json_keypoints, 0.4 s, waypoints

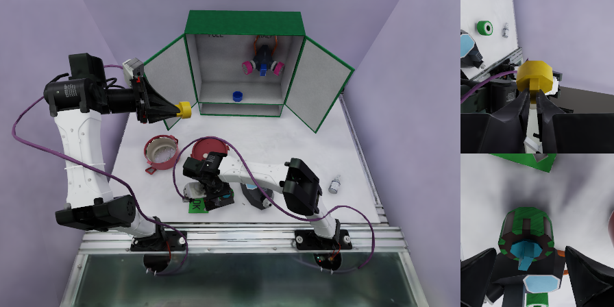R 165 60 62, -1 3 -100, 96 29 0, 81. L 263 183 429, 35 -89 -31, -4 -34 94, 9. Camera -107 37 850, 49 0 -87, -1 -100 0
{"right": {"points": [165.6, 56.6, 182.0, 116.3, 44.8, 62.0, 213.2, 74.4, 62.0]}, "left": {"points": [221.6, 289.1, 465.3, 262.9, 177.7, 442.4, 264.0, 187.8, 414.7]}}

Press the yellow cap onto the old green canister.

{"right": {"points": [164.6, 53.3, 156.4, 114.7, 39.6, 36.9, 212.6, 66.7, 36.0]}, "left": {"points": [221.7, 289.1, 465.1, 263.1, 179.4, 437.7, 263.9, 186.1, 418.9]}}
